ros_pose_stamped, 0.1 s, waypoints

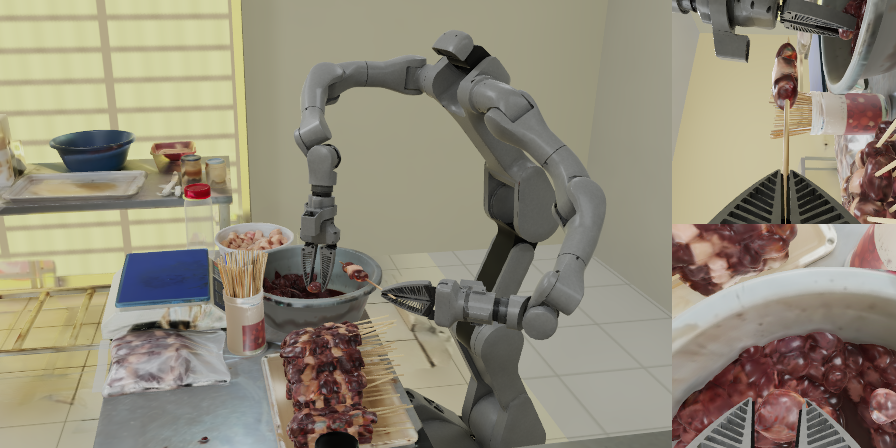R 458 112 128, 12 15 -98, 79 -61 0, 32. L 384 404 225, 77 -64 -1, -1 1 -100, 2. Camera 968 1692 905, -32 -88 -34, -94 34 0
right_pose: {position: {x: 0.4585, y: 0.1123, z: 0.1281}, orientation: {x: -0.894, y: -0.437, z: -0.085, w: 0.041}}
right_gripper: {position: 0.0319}
left_pose: {position: {x: 0.3840, y: 0.4039, z: 0.2249}, orientation: {x: -0.300, y: 0.643, z: -0.638, w: 0.298}}
left_gripper: {position: 0.0023}

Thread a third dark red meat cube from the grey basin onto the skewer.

right_pose: {position: {x: 0.4463, y: 0.1126, z: 0.1653}, orientation: {x: -0.821, y: -0.563, z: -0.078, w: 0.055}}
right_gripper: {position: 0.0305}
left_pose: {position: {x: 0.3847, y: 0.4041, z: 0.2254}, orientation: {x: -0.295, y: 0.644, z: -0.640, w: 0.297}}
left_gripper: {position: 0.0000}
